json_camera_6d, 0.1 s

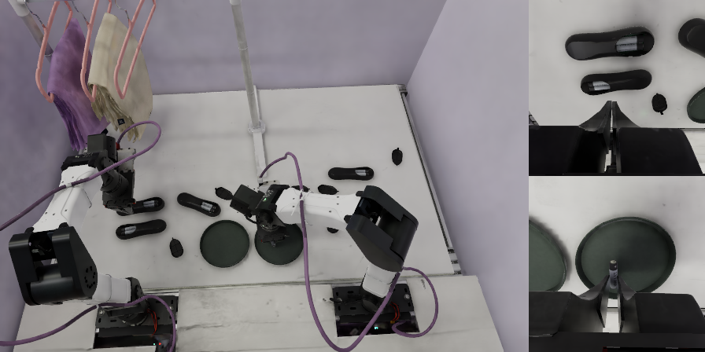R 23 173 972, 3 27 96, 99 -13 0, 9. L -368 88 956, 0 30 95, 100 -7 2, 3. Camera 967, -1 -50 -86
{"right": {"position": [0.023, 0.173, 0.972], "rotation": [-0.130, -0.955, 0.267, 0.991, -0.134, 0.005], "gripper": 0.009}, "left": {"position": [-0.368, 0.088, 0.956], "rotation": [-0.071, -0.950, 0.303, 0.997, -0.069, 0.018], "gripper": 0.003}}

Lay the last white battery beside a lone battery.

{"right": {"position": [0.095, 0.145, 0.950], "rotation": [-0.436, -0.845, 0.311, 0.899, -0.422, 0.112], "gripper": 0.000}, "left": {"position": [-0.368, 0.088, 0.956], "rotation": [-0.071, -0.951, 0.302, 0.997, -0.069, 0.018], "gripper": 0.003}}
